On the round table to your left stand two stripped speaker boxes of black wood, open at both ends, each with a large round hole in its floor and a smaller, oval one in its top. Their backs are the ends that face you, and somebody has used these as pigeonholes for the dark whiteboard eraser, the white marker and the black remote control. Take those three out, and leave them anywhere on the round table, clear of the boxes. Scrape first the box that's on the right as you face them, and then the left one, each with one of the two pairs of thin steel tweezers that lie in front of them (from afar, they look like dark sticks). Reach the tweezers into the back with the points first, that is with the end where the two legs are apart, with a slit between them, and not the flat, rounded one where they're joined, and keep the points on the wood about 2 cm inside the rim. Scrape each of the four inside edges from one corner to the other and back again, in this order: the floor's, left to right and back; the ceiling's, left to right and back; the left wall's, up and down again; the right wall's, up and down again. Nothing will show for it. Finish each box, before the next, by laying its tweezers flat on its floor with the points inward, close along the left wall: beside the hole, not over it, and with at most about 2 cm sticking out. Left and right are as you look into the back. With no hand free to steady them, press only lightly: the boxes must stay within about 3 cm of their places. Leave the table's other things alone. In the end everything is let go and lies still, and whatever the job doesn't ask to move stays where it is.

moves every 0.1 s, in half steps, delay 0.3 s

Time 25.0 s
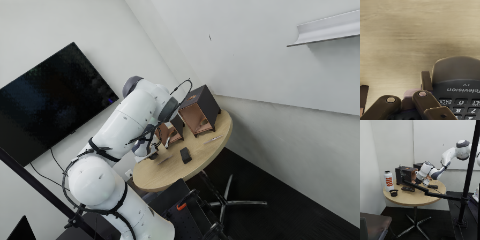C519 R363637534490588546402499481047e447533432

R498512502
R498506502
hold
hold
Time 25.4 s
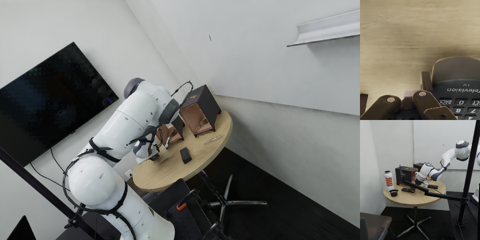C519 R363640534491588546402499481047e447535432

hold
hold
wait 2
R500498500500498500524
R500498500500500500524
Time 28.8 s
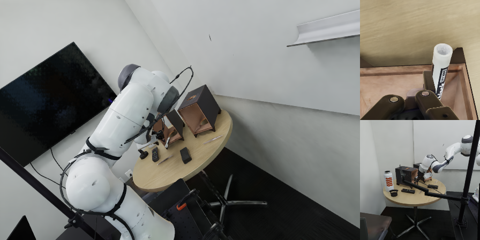C519 R387623538504588548401498511044e454522422

R508492488
R504496488
R502500490
R500502494
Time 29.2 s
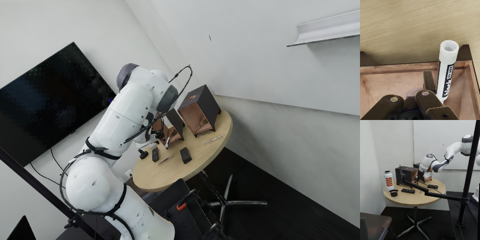C519 R388621538507588547401499515044e453521422

hold
hold
hold
hold
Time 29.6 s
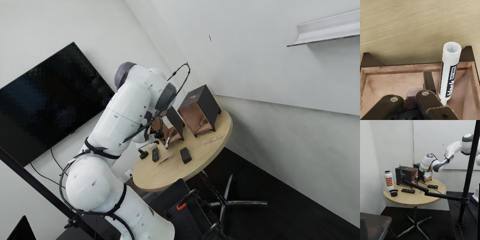C519 R389621536508588546401501516044e453519422

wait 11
R488518516502496504500
R478536530506492508500
R481548538506492508500
R487558542504492504500
R495560542502492502500
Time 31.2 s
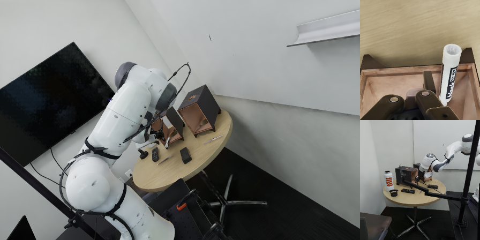C519 R388621536507588547401500516044e453520422

R499556542502492500500
R501554542504494498500
R503552540504494498500
R503544536504494498500
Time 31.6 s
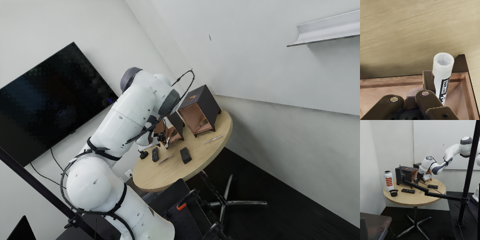C519 R386628540504588547401497514044e453526425

R502538530504494498500
R502526524504496498500
R502518518
R502510514504496498460
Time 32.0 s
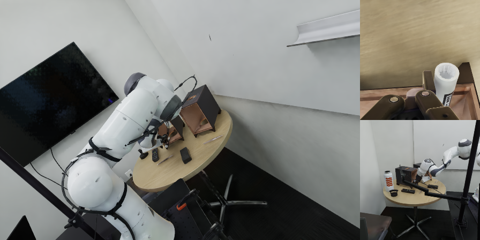C519 R387634543503588547401496513044e451532427

R504506512502496496460
R504506510502496496460
R504506508502496498469
R502506506502496498478
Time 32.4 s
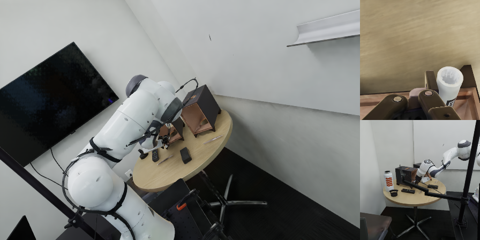C519 R387636544503588548401496513036e451534428

R502504504502498498482
R508490490500500496482
R512478476498504496482
R515454446496506494490
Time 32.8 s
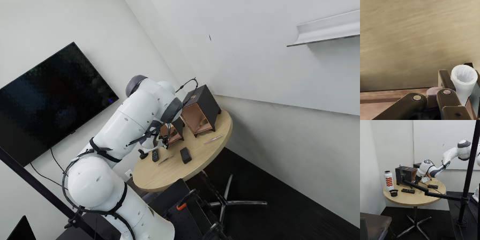C519 R387636545503588548401496512018e451534428

R521432414496508494490
R522426390496508494490
R526430374496510494490
R526444368494510494490
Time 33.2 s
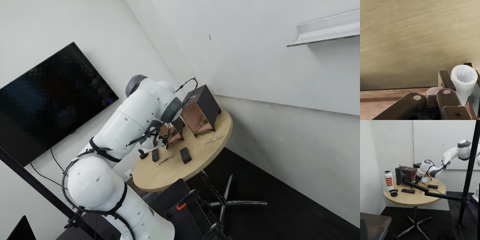C519 R387636545502587548401497511018e451533428

R522456364494508494490
R518464366496508492490
R516468368496508492490
R514476372498508492490
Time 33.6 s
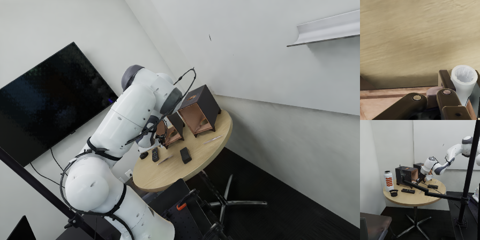C519 R388627532502588548401496512018e457524419

R514480376500508492490
R514486378502508492490
R512490380502508492490
R510492380502506492490
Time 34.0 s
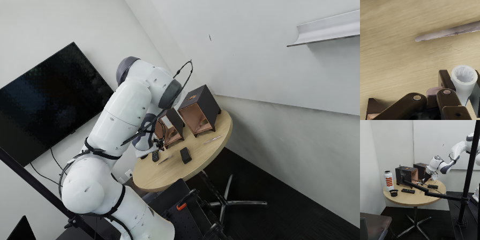C519 R388625517502589546401496512018e460517412

R510492386504506492490
R510504392504506492490
R510512402504508492490
R511514422504508494490
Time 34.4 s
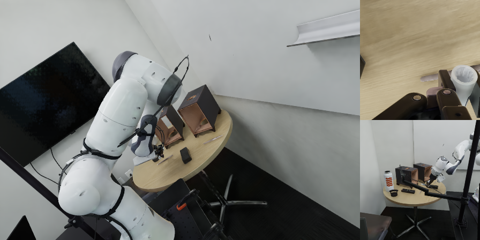C519 R387627500502589545401496512018e463513404

R511524446502506494490
R513528466502506496490
R512526478504506496490
R506526488504506496490
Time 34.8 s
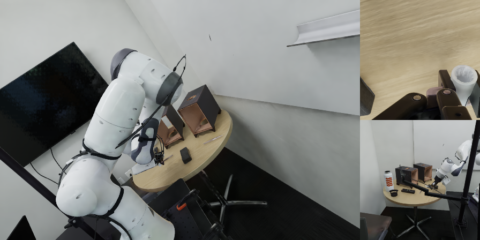C519 R387630489503589546401497512018e464511399

R498522492504506498490
R494518496502506498490
R494516500504506500490
R496514504504506500490
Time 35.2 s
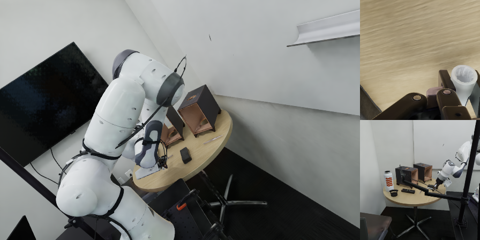C519 R389636484505589545401499513018e465513399

R496514506504506500490
R496514506504506500490
R494512506504506500490
R494506506504506500490
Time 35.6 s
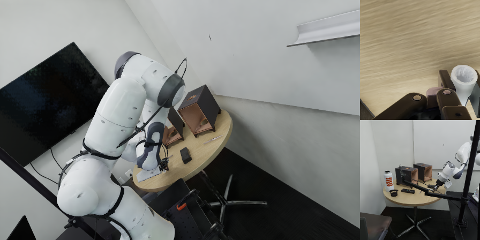C519 R389639483506589545401500513018e465514401

R494500506502506500490
R494496506502506500490
R496494504504506500490
R494494502
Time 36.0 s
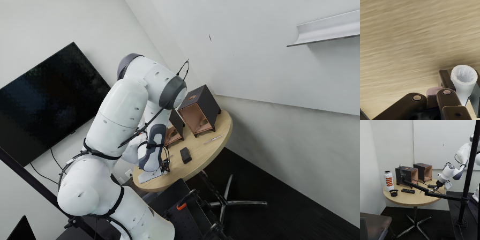C519 R389641483506589545401500513018e465516402

R496492502
R496492500
R498492500
R498494498
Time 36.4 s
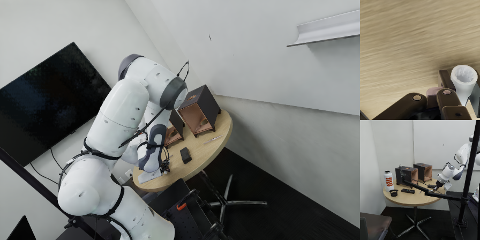C519 R389642484507589546401500515018e465517402

R500496496
R502498496
R502498496
R504498498
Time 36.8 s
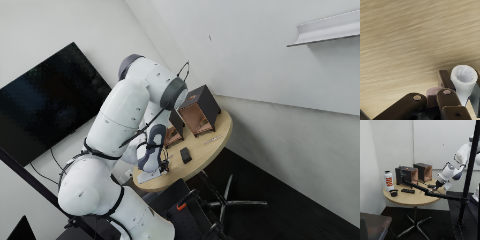C519 R388641485507588547401500515018e465517402

R504498498
R504498498
R504498498
hold
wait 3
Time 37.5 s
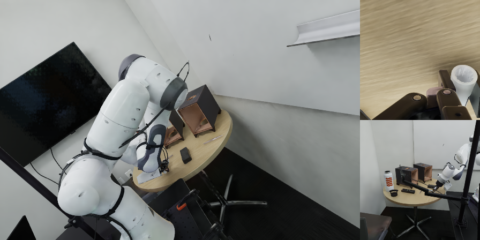C519 R388641484507588547401500515018e465517402

hold
R500500502500498500524
R500500500498498500524
R500500500498498500524
R500500500498498500515
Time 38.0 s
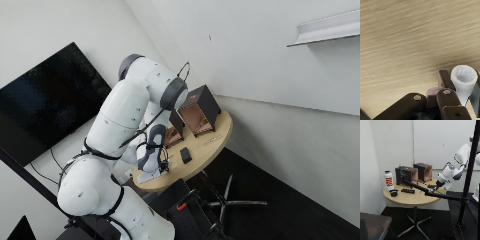C519 R388641484507588547401499516018e465517402

R500488496498500500507
R500474490
R500438478498494500500
R501408466498490498500
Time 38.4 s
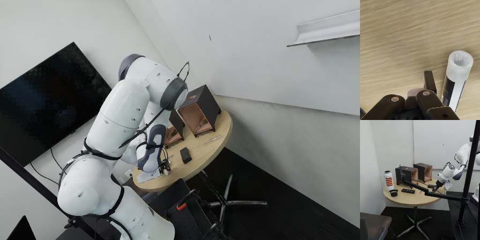C519 R388641484507588547401499516043e465517401

R508414476498476498500
R514434490496462496500
R518466508496454494500
R516484526496450494500
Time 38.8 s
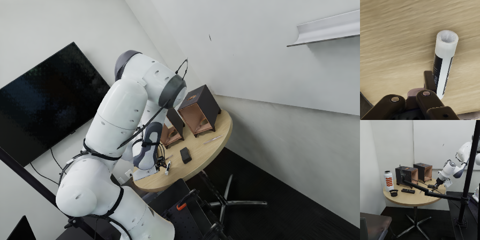C519 R386634484505588548401498514043e466514398

R513494540498448496500
R513504546498446498500
R513510550498446498500
R511514552498446498500
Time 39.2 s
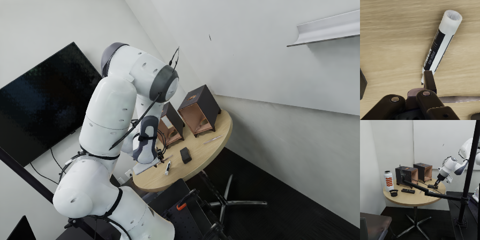C519 R387625483496588547400499494043e464505391

R507512554498446498495
R507510556498446498495
R509510556500446498495
R511508556502444496500
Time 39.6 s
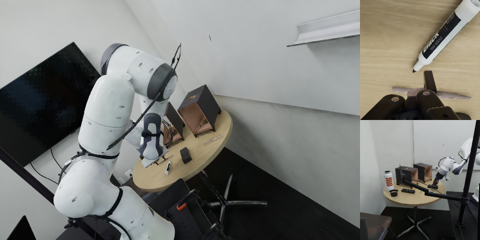C519 R389625488484588544406500467043e464505392

R513508554502444496500
R513508550502446496500
R513510548502446498500
R509514546502444500500
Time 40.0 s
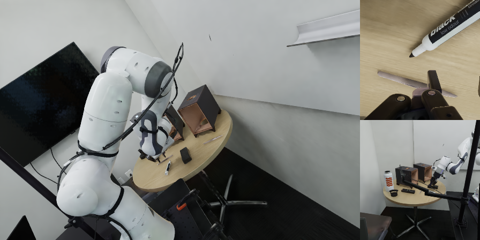C519 R389626495472589536420499440037e461504399

R501516546500444502500
R495516548500444506500
R493516548500446508500
R493516548500446510500
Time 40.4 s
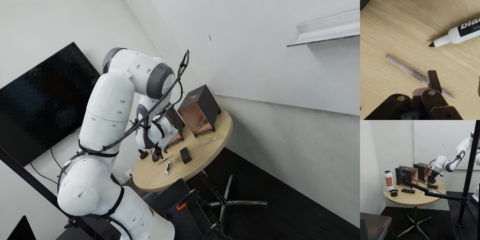C519 R392626500468590529437502423037e461506400

R495518550498446512500
R493520550498446510500
R491522554496444510495
R489526554496444510495
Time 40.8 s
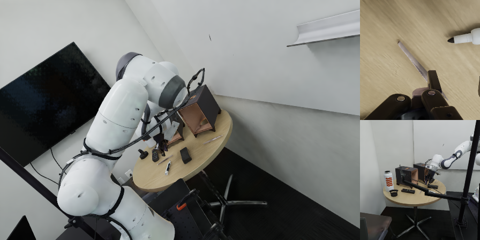C519 R393626506463591517464503407037e465516402

R487530556496446508500
R489534552496450508500
R487532538496464508500
R488538528496476510500
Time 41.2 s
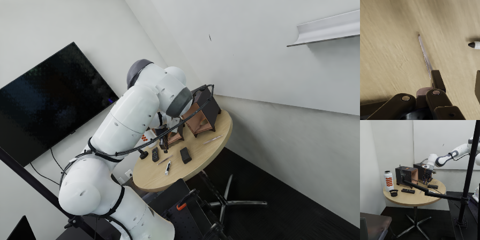C519 R395627512459591506490502400031e465525406

R488540516496484510500
R492542510496488508500
R492544506494488508500
R492542504494490506500
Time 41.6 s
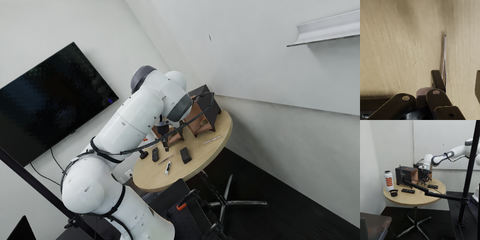C519 R395629518459591498508502400031e463531413

R492544504494492506500
R490546502496496506500
R492546500496496504500e488516520
R494542498496496504500e488514518
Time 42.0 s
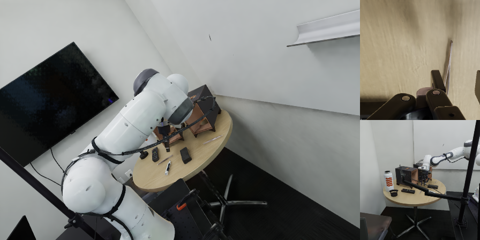C519 R395631519458591497512502401031e462534415

R494536500496498504500
R492530502
R492528502
R492528500
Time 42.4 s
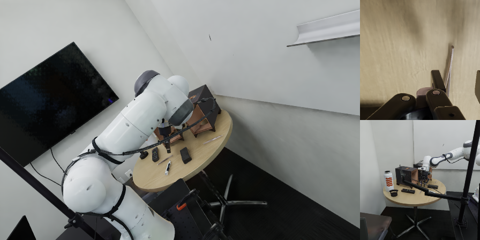C519 R395634519458590495513501401031e462535416

R494526502
R496518502
R496508502
hold
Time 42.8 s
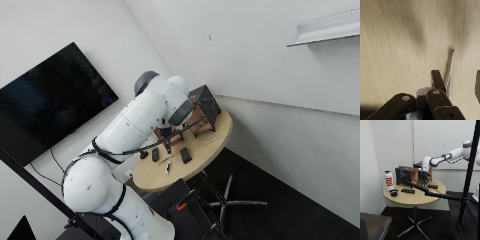C519 R394636519457590494513500401031e461535417

hold
hold
hold
R498504502502500502493
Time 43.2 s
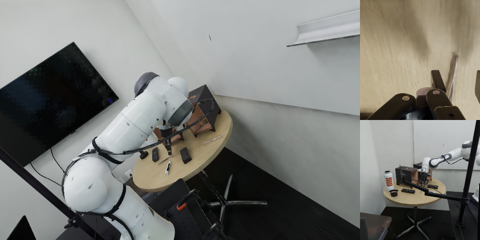C519 R394638520456590494513500401031e460536418

R498508504502498502493
R498514508502498502495
R498518510
R498520512504500500500
R498518510
R500518506
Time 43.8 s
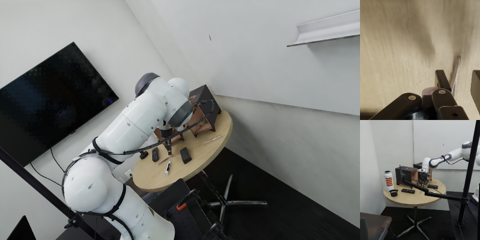C519 R393638520455589494514501401024e460537418

R502520504e492496508
R504520502e492494510
R504522502
R504520500
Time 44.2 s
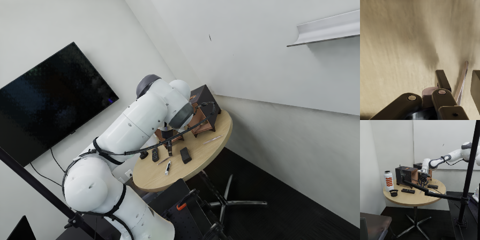C519 R393640521454589495513502401024e460539419

R506518500
R506524498
R506530496
R500500500500500500500
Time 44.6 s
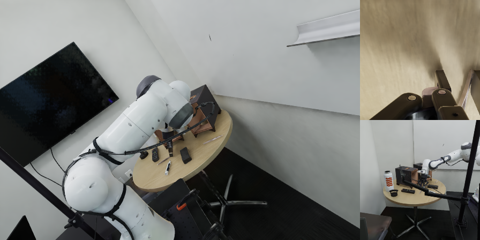C519 R393642522454589496513503401024e459539419

hold
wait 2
R502502500500500498491
R502500500500500498491
R502502498500500498487
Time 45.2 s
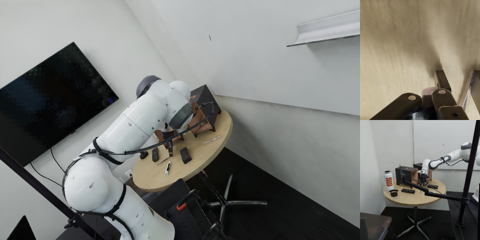C519 R392642522453588497513503401024e459539420

R502502498500500498493
R502504498500500498492
R502508498
R502508498500500498492
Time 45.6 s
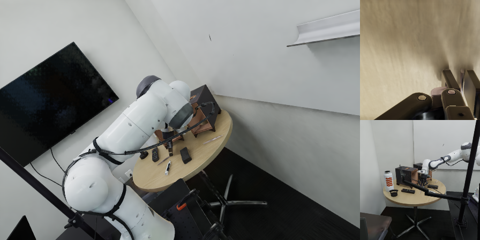C519 R392642522453588497513503401013e459539420

R502510498e492488508
R502510498e492486508
R504510496
R506494490
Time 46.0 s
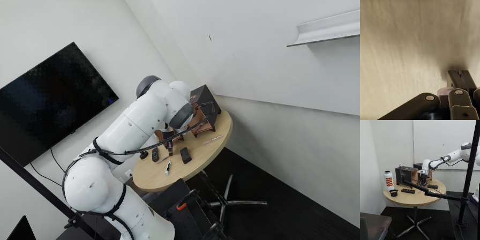C519 R392642522453588497513504401004e459539420

R504480486
R502450476498502496497
R498424468498508498497
R499420458500524500497
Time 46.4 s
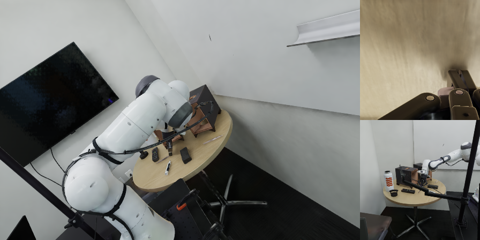C519 R392642523452588498512504401004e459538420

R505426450500540502497
R509448444500550504497
R511464440500554506497
R511476442502556504497
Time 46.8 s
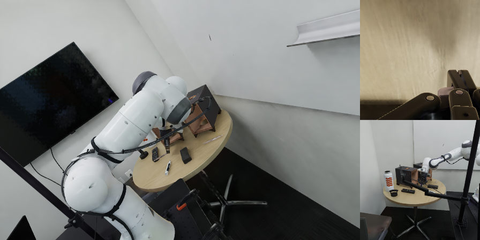C519 R391637523452588500509505401004e460534419

R509484446502556504497
R507486450502556504497e511442450
R505484452500556502497
R505480454500556502497
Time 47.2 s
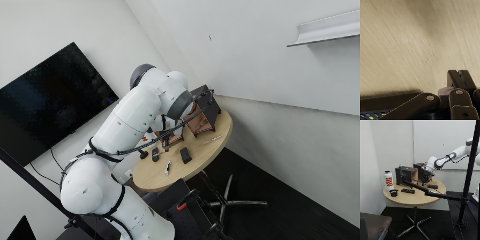C519 R392631519450585514484506402004e465528409

R505480454500556502497
R507478456500556502497
R507482458498554500497e391358562
R501478466498538498497e389372564
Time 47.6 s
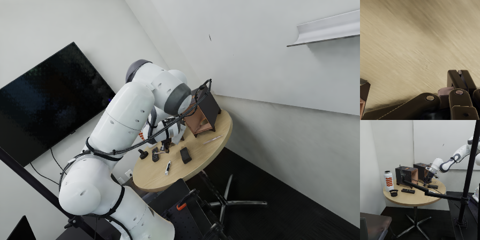C519 R394631514453582532453507412004e465521405

R500474468496540498497e290342613
R502470470496544500497
R506470470496554502497e273370588
R510460470498562502497e299390557
